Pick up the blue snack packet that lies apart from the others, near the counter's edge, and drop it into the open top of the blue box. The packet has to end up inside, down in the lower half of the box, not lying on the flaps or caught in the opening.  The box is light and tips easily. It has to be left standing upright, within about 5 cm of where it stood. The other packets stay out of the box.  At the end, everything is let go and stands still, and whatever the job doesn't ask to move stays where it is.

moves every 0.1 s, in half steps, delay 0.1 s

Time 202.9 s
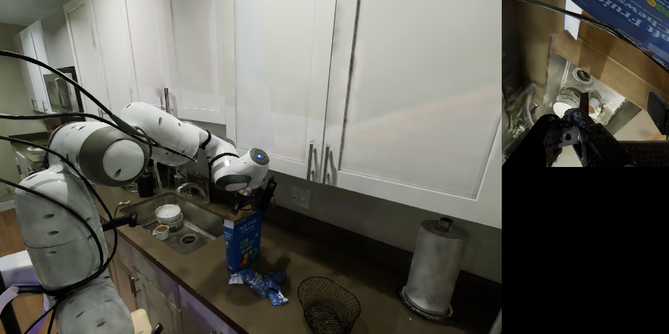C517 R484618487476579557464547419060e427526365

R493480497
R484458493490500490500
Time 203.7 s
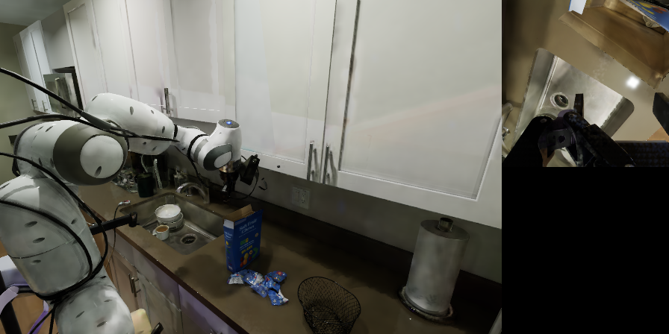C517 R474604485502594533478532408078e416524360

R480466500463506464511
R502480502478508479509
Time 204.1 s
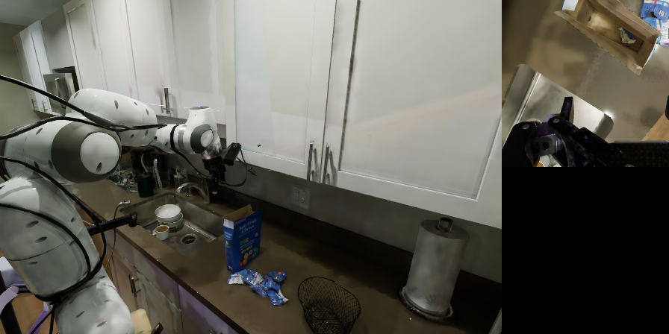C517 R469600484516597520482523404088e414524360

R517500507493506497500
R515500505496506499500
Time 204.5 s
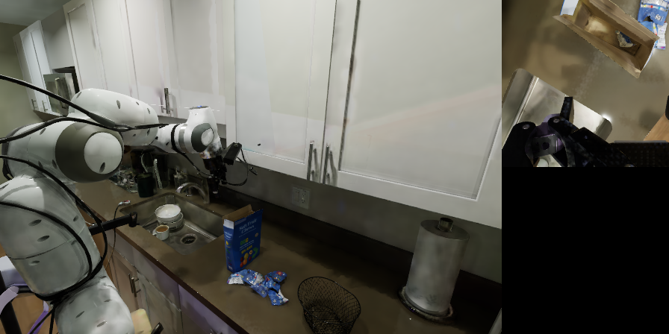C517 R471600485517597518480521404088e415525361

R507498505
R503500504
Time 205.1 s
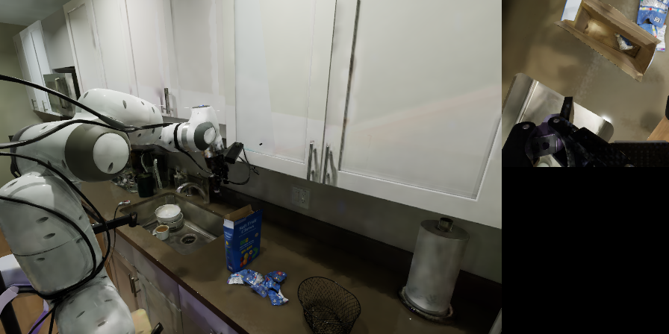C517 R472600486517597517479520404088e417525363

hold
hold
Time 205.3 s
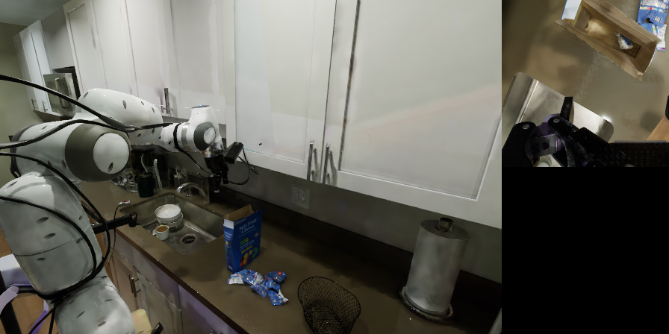C517 R472600485517597517479521404088e417525363

R501500496
hold
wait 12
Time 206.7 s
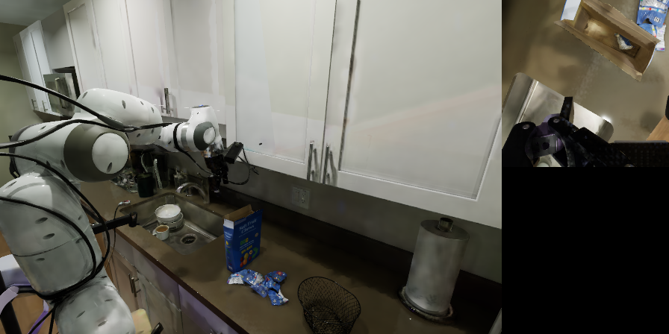C517 R472600485517597517479520404088e417525362

hold
hold
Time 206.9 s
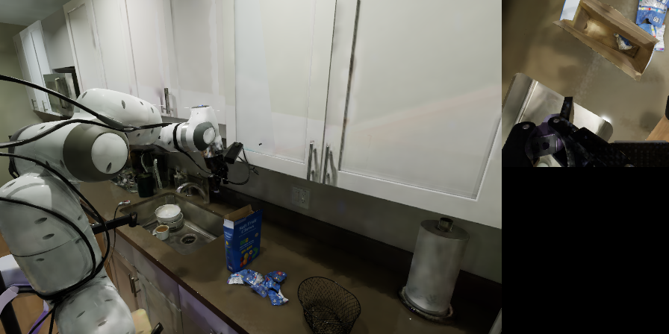C517 R471600485517597517479520404088e416525362

done
